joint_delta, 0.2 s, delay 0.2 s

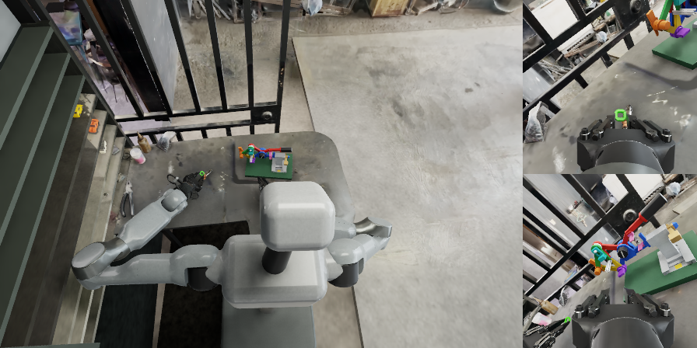R joints -27 48 -42 137 82 20 67, 439 29 133, 86 39 -34, 8 -74 -66, 26. L joints 27 -1 27 -120 -54 22 -8, 504 319 69, 79 -21 -57, -50 -76 -41, 22. Camera -184 39 1283, 49 -1 -87, -2 -100 0

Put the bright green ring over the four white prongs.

R500500500500500500500501 L338445717510727411449489
